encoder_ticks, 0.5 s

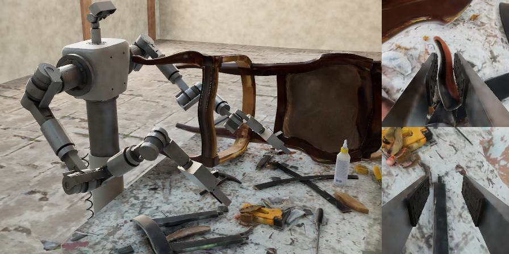R joints 144 -69 -88 -72 33 89 -50, 712 -420 163, 63 23 -74, 61 -74 29, 38. L joints -142 -106 144 -27 18 67 -90, 827 281 77, 63 42 -65, 55 -83 0, 18. Camera 1027 -1615 874, -32 88 -34, 94 34 0
3685,1264,1052,1233,2425,3061,1479,38,436,840,3689,1742,2253,2806,1021,18

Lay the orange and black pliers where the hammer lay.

3685,1264,1052,1233,2425,3061,1479,38,430,847,3685,1697,2244,2846,1042,0
